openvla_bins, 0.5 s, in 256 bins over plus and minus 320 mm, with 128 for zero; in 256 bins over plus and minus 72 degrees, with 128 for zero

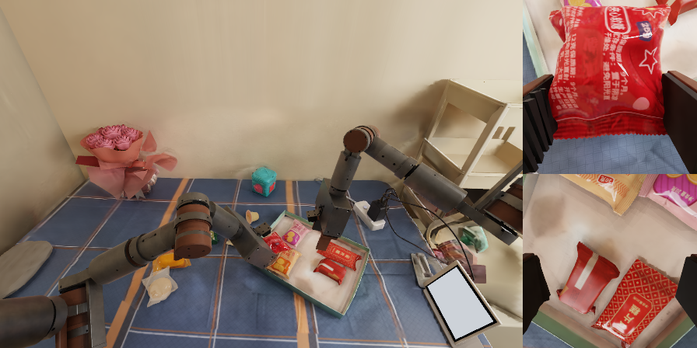R 163 172 693, -19 87 45, 6 -45 89, 71. L 8 196 654, 46 50 74, 56 48 -67, 54. Base. Camera 639, 1 -82 -58

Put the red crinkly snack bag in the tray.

103 119 119 130 79 123 255 128 128 128 128 128 128 182 128 128 128
